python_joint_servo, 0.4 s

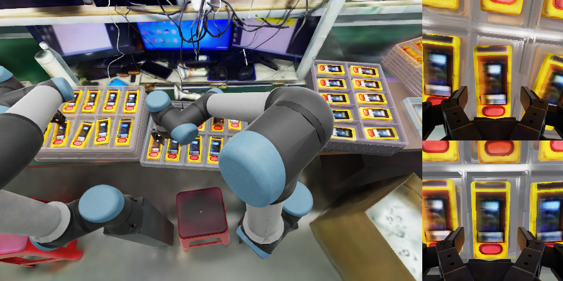R joints -139 -76 118 -131 -90 47, 281 120 75, 0 -1 -100, -10 -100 1, 68. L joints -156 -91 122 -121 -90 19, 335 599 145, 0 -1 -100, 8 -100 1, 68. Camera -171 -40 925, 48 -1 -88, -3 -100 0
right.servo_j([-2.422, -1.333, 2.059, -2.292, -1.571, 0.817])
right.gripper.move(0.068)
left.servo_j([-2.725, -1.596, 2.134, -2.105, -1.574, 0.334])
left.gripper.move(0.068)

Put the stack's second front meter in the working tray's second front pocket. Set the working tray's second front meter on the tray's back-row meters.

right.servo_j([-2.422, -1.324, 2.061, -2.302, -1.571, 0.826])
right.gripper.move(0.062)
left.servo_j([-2.723, -1.594, 2.149, -2.130, -1.572, 0.345])
left.gripper.move(0.062)
